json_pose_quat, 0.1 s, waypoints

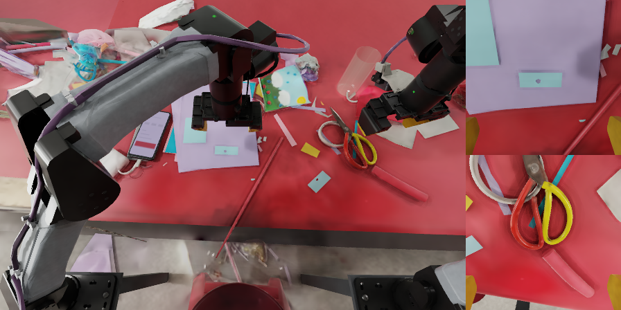R 339 -339 133, -2 0 -100, 24 -97 0, 91. L 345 19 120, 10 1 -100, -1 -100 -1, 92. Camera 56 2 563, 44 1 -90, 1 -100 -1
{"right": {"position": [0.339, -0.339, 0.133], "rotation": [0.001, -0.993, -0.120, 0.008], "gripper": 0.091}, "left": {"position": [0.345, 0.019, 0.120], "rotation": [0.004, -0.999, 0.006, -0.049], "gripper": 0.092}}

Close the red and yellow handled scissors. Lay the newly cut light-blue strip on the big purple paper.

{"done": true}
